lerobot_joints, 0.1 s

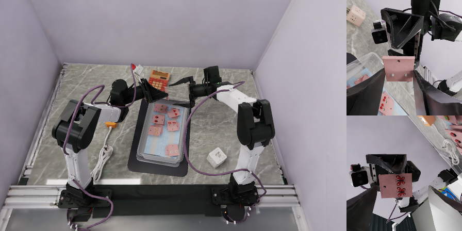R joints 12 110 78 -18 -58 89, 395 -53 191, 15 90 -42, -73 -19 -66, 78. L joints -23 111 57 61 46 -51, 390 -5 210, 36 -93 8, -66 -20 72, 43. Camera -185 21 933, 53 -7 -84, -4 -100 7
{"right_j1.pos": 12.3, "right_j2.pos": 110.5, "right_j3.pos": 78.0, "right_j4.pos": -17.7, "right_j5.pos": -57.9, "right_j6.pos": 88.6, "right_grip.pos": 93, "left_j1.pos": -22.8, "left_j2.pos": 111.4, "left_j3.pos": 57.1, "left_j4.pos": 60.7, "left_j5.pos": 45.9, "left_j6.pos": -50.7, "left_grip.pos": 52}

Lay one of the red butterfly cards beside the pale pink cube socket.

{"right_j1.pos": 15.0, "right_j2.pos": 108.0, "right_j3.pos": 75.1, "right_j4.pos": -10.3, "right_j5.pos": -54.5, "right_j6.pos": 94.7, "right_grip.pos": 94, "left_j1.pos": -22.8, "left_j2.pos": 111.4, "left_j3.pos": 57.1, "left_j4.pos": 60.7, "left_j5.pos": 45.9, "left_j6.pos": -50.7, "left_grip.pos": 45}
